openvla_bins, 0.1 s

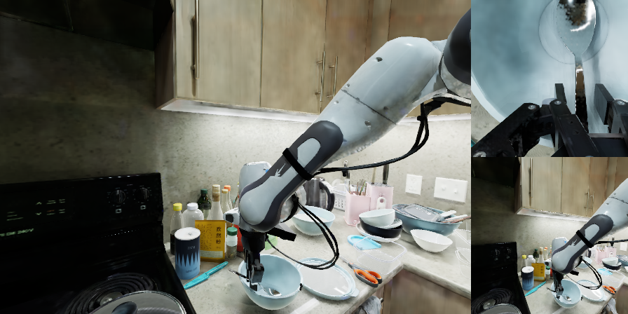R 45 359 566, -2 100 10, 17 10 -98, 33. Camera 469, 2 -100 -9

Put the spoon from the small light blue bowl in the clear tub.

128 128 129 129 128 128 88
